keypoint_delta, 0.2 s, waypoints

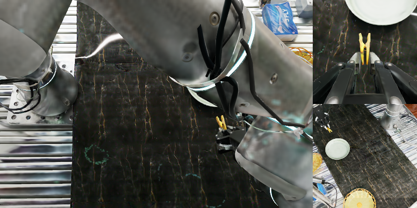R 212 757 201, -13 84 53, 97 0 25, 13. Camera 842, 2 94 35, 100 -2 0

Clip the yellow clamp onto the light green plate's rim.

R497497506514504498488504491
